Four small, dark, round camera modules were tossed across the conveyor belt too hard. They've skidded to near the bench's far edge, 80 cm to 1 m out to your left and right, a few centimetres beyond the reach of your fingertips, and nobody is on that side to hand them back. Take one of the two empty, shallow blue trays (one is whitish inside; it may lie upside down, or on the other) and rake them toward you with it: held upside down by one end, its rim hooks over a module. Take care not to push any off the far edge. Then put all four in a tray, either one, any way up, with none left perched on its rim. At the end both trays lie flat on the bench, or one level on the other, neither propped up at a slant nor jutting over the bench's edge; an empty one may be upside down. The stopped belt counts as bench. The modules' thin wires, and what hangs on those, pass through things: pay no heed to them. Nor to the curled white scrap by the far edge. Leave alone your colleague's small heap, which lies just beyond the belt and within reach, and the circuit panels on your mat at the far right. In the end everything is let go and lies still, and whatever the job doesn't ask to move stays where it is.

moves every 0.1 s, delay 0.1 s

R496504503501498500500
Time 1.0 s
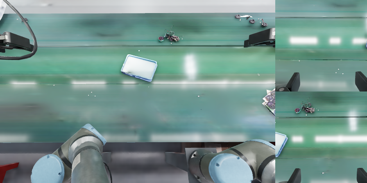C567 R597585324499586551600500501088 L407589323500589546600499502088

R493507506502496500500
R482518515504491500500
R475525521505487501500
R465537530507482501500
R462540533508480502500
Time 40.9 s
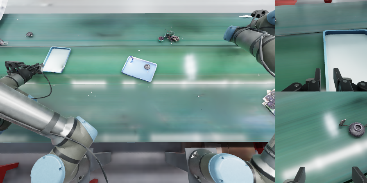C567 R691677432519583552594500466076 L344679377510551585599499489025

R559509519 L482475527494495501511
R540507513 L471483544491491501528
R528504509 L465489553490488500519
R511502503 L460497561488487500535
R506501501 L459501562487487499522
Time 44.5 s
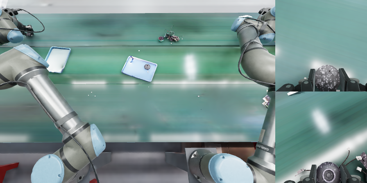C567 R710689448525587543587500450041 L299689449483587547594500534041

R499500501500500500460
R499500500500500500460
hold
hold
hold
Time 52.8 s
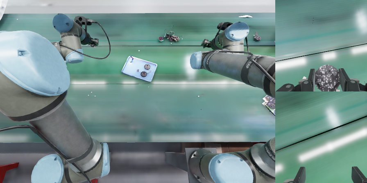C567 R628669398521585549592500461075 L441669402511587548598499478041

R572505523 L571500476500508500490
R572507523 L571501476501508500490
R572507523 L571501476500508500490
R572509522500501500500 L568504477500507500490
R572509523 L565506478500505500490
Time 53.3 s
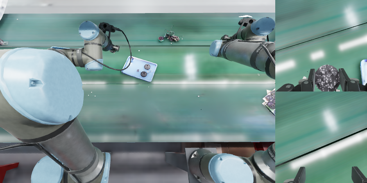C567 R661672408521584549592500460075 L473670391517587547594499467041

R572509522501501499500 L559511480500503500490
R572508523 L556516481
R572509522 L547517484
R573509523 L542515486
R572510522 L527510491
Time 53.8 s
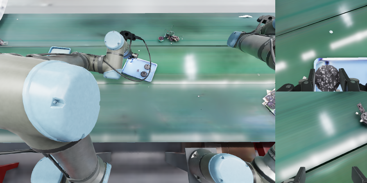C567 R691675418522584550592500460075 L494676384518587546594499465041

R572509522501501500500 L519507494
R564509519 L507503499
R557508517 L504501500
R539506511
R527504507
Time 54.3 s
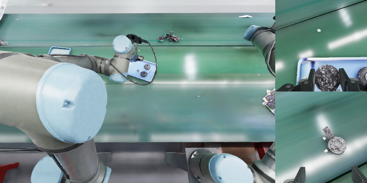C567 R718679426523583551591500459075 L499677382518587546594499465041

R512502502
R506501501
hold
hold
R505503508499500501500 L500504500
R509505516497500501500 L501508500
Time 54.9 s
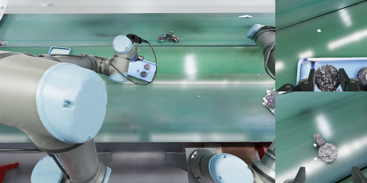C567 R721679428523583550591500459075 L499678382518587546594499465041

R513510523495500502494 L501515499501501500490
R513514524495501502494 L501520498
R508519518497500502491 L500519498
R505519512 L500515499
R501517505 L500508499
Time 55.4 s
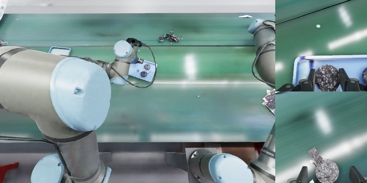C567 R726686436520587546591500459066 L499684382518586547593500464041

R502512504 L500506499
R500506502500500500488 L500503499499500500518
R500502502500500499488 L500502499499500500518
R500500501500500500460 L500501499500500500518
R500501500500500500460 L500500500500500500512
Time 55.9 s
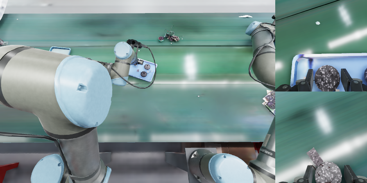C567 R727688437521587546591500459053 L499686382518587546593500464059

R499500500500500500460
R500501499500500500460
R500501499499500500460
R500501500499500500460
hold
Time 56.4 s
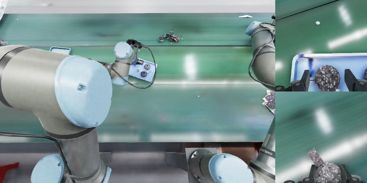C567 R727688437521587545591500459042 L499686382518587546593500464059

hold
hold
R499493500 L500491500
R499486500 L500483500
R492474498 L493473500
R485465497 L486468500
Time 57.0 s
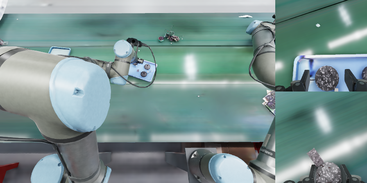C567 R726685437521587545591500459042 L499681382518587546593500464059

R467466492 L469470500
R454473488 L458476499
R438479483 L444483500
R432481481 L440485500
R427484479 L436487499
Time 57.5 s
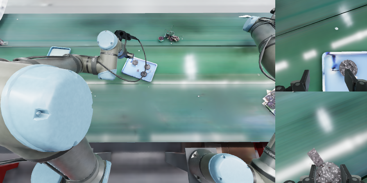C567 R701674430521587545591500459042 L476670383518587546593500464059

R428485479501499500490 L436487499
R428486480 L436487499
R428487480 L436487499
R427488480 L437487499
R427489479 L436487499
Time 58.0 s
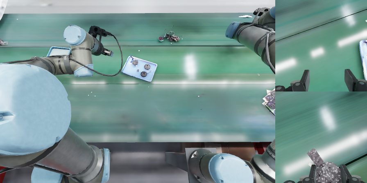C567 R671670421520587545591500460042 L449664383518587546593500464059

R427491479500499500490 L437487499
R427492480 L436487499
R427495480 L443488499
R427496480 L448488500
R427497479501499500490 L464492500
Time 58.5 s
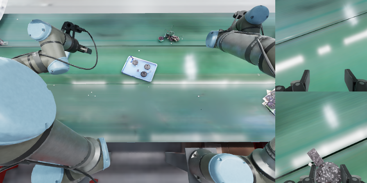C567 R638668411520587545592500460042 L422659382518587546593499464059

R426497479 L475494500
R426498479 L490498500
R426498479 L496498500
R427498479
R426499479500499500490
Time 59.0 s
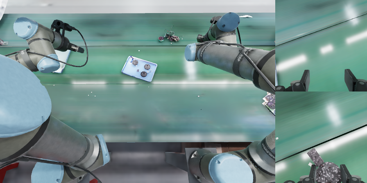C567 R604668401520587546592500461042 L416657382518587546593500464059

R427498479
R426499478
R427499478
R426499479501499500490
R427499479
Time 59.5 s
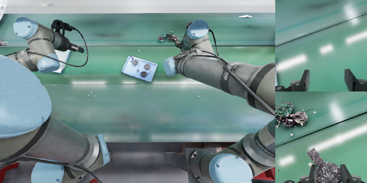C567 R567668390519587546593500462042 L416657382518587546593499464059

R426499478
R426499478
R426499478500499500490
R426499479
R426499479
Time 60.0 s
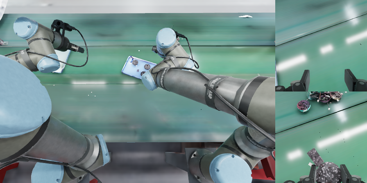C567 R537669381519587546593499463042 L416657382518587546593500464059

R429502480
R432505481
R438510482
R442514483
R451515486
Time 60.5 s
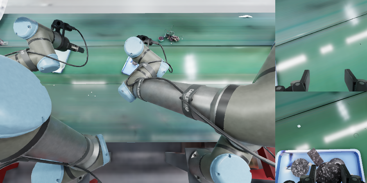C567 R507672372519586547593499463042 L416657382518587546593500464059

R457514488
R470509492
R479506494
R491502498
R496501499
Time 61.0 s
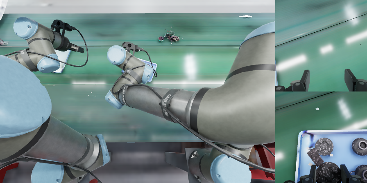C567 R494677368519586547593499463042 L416657382518587546593500464059

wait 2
R499503500
R499507500
R499514500
R500519500
R500518500
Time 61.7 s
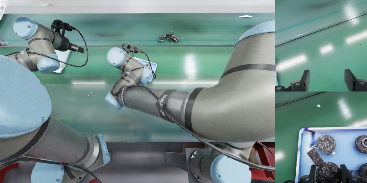C567 R494681369519586547593500463042 L416657382518587546593500464059

R500514499
R500508500
R500505500
R499502500500499500518
R499500500500499500518
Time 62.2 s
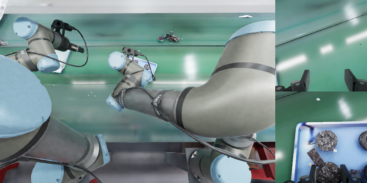C567 R494685368519586547593500464044 L416657382518587546593500464059

R500500500500499500518
R500500500500500500513
R500493500
R500486500
R506474500
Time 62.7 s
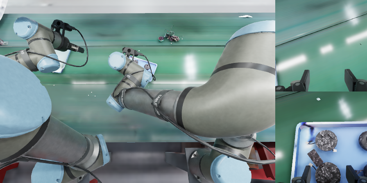C567 R494683368519586547593499464060 L416657382518587546593500464059

R512467500
R526464500
R536467500
R547470500
R551472500
